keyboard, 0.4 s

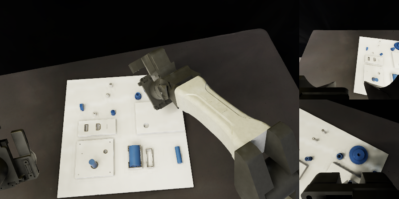R 23 707 341, -25 88 40, 84 -2 55, 10. L -292 544 121, -19 70 69, 97 2 25, 74. Camera 754, 0 89 45, 100 1 0

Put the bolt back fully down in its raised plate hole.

R> d2 f4 s3 i3 j2 x10
